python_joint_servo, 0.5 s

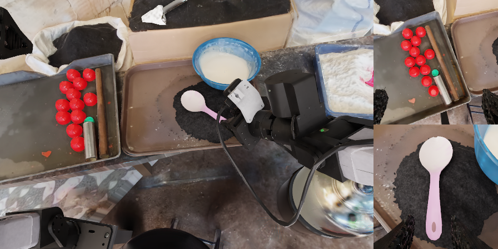R joints 37 93 46 3 -15 -14, 309 -28 81, 42 61 -67, 83 -55 1, 37. L joints 13 77 99 -83 6 11, 276 361 316, 49 2 -87, 1 -100 -2, 94. Camera 54 2 551, 43 14 -89, 15 -99 -8
right.servo_j([0.649, 1.614, 0.800, 0.060, -0.255, -0.239])
right.gripper.move(0.037)
left.servo_j([0.232, 1.337, 1.736, -1.456, 0.099, 0.200])
left.gripper.move(0.094)

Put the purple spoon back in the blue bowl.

right.servo_j([0.631, 1.542, 0.805, -0.008, -0.282, -0.239])
right.gripper.move(0.038)
